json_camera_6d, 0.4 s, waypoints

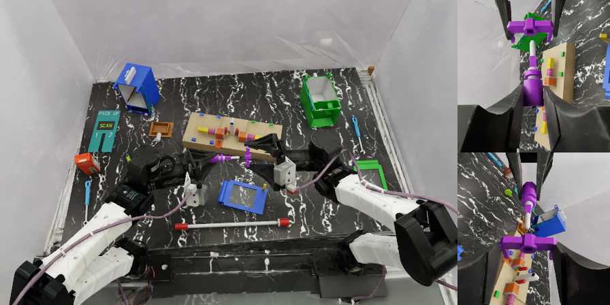R 56 10 838, -100 4 5, -6 -89 -44, 62. L -42 20 835, 94 -19 28, 4 89 46, 22. Camera 967, -3 -51 -86
{"right": {"position": [0.056, 0.010, 0.838], "rotation": [-0.031, 0.446, -0.894, -0.058, -0.894, -0.444], "gripper": 0.062}, "left": {"position": [-0.042, 0.020, 0.835], "rotation": [0.334, 0.423, -0.842, 0.040, 0.886, 0.461], "gripper": 0.022}}

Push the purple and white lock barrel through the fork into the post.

{"right": {"position": [0.053, 0.011, 0.838], "rotation": [-0.001, 0.466, -0.885, -0.079, -0.882, -0.464], "gripper": 0.049}, "left": {"position": [-0.042, 0.020, 0.834], "rotation": [0.334, 0.424, -0.842, 0.040, 0.886, 0.462], "gripper": 0.008}}
